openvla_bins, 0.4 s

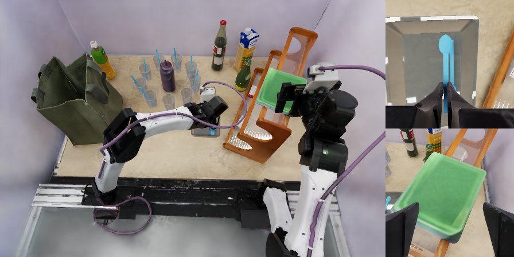R 311 -105 643, 5 -75 66, 100 -2 -9, 90. L 73 -39 943, 17 -23 96, 98 -2 -18, 5. Camera 890, 0 -46 -89

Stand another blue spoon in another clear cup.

128 128 128 128 128 128 255 128 128 128 128 127 128 0
